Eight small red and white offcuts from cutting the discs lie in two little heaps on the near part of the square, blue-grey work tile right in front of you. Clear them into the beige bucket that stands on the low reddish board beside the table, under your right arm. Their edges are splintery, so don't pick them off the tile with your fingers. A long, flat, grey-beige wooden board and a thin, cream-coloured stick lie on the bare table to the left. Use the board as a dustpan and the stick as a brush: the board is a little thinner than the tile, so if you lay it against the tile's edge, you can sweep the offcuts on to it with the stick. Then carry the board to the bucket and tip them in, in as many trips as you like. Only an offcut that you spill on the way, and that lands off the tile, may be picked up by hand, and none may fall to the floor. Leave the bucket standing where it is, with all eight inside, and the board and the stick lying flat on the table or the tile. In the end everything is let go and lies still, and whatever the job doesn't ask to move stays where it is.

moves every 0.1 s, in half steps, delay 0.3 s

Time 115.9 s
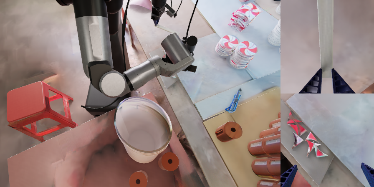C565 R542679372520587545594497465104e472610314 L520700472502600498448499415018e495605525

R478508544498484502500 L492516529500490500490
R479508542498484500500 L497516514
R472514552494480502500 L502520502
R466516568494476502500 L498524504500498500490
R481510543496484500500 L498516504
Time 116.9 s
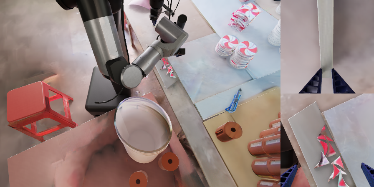C565 R530686397504591541600497497104e481617325 L518708480502600498458499409018e488605528

R474514552494480502500 L500502500500500500533
R467516566494476502500 L500502500500500500525
R481512539496484500500 L498502500500500500506
R483522533496486500500 L494484502
R481538541496482500500 L490466503
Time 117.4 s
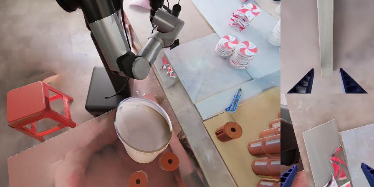C565 R522689411495593537599499515104e487621335 L518709480502600498458499409046e488605528

R476536546498480502500 L492462503
R488528525498488502500 L492462503
R497520514498494500500 L490462503
R497518508 L492466501
R497514508500496500500 L492472501
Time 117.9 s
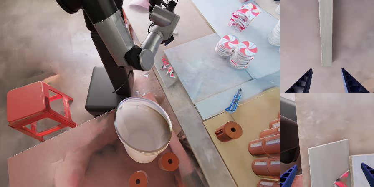C565 R517696421489594533595500530104e490624345 L516703481502600498458499409049e488602530

R498512506e514492499 L494476502
R498508506500498500500e518490497 L496480502
R500504500 L498490500
L498492500
L496488502
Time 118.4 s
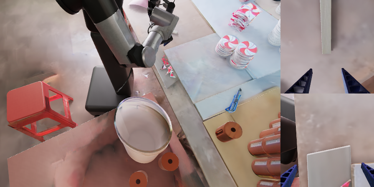C565 R517700423489594532594500533104e492624347 L514696482502600498458499409049e487597533

L498486502
L498488502
Re512492495 L498488502
Re512492495 L498492500
hold
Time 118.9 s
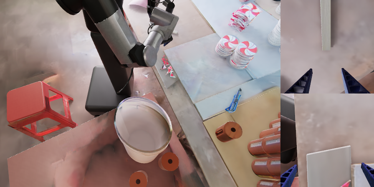C565 R517700423489594532594500534104e493623347 L514693482502600498458499409049e487595534

hold
hold
hold
R498514506
R495528512
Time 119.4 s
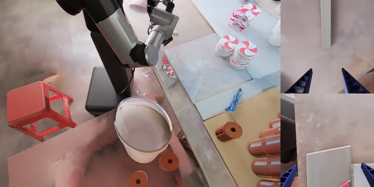C565 R517700423489594532594500534104e494622346 L513692482502600498458499409049e487595535

R493536511
R493542507
R496536504
R496526500e510496503
R494514498500498500500e514490495
R495504494
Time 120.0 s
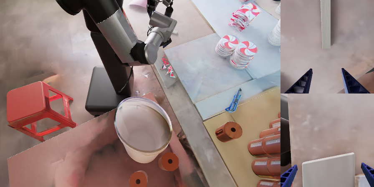C565 R516708425489594532594500534104e494624349 L513692482502600498458499409049e487595535

R487500491500494500500
R481498490500490500500
R477500488500490500500
R475500490500492502500
R475502488500492502500e507490483
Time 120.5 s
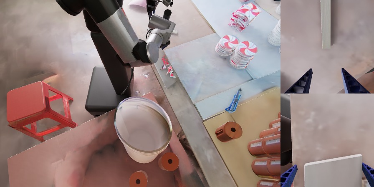C565 R514711424488594531593500538104e495623348 L513692482502600498458499409049e487595535

R475502486500490500500e512488481
R497500468500492500500
R514498455
R531500442
R535500439
